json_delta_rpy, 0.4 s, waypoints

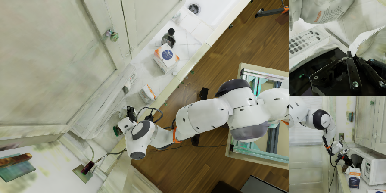R 717 139 107, 31 -62 -72, 4 77 -64, 1. Camera 612 209 1201, 3 -14 -99, -98 -21 1

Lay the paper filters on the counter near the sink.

{"arm": {"position": {"x": -10.7, "y": -9.8, "z": 38.8}, "rotation": {"roll": -0.8, "pitch": 0.0, "yaw": 0.2}, "grip": 0.00}}
